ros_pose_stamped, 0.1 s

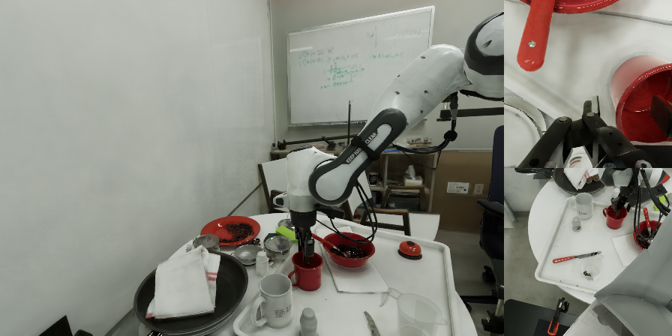R 653 -57 70, -2 3 -100, -63 78 4, 50. Camera 392 564 534, 56 -79 -25, -83 -56 -7
pose: {position: {x: 0.6533, y: -0.0571, z: 0.0699}, orientation: {x: 0.332, y: -0.943, z: -0.017, w: 0.006}}
gripper: {position: 0.0504}

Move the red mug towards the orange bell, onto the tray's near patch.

pose: {position: {x: 0.6578, y: -0.0629, z: 0.0670}, orientation: {x: 0.328, y: -0.945, z: 0.001, w: 0.002}}
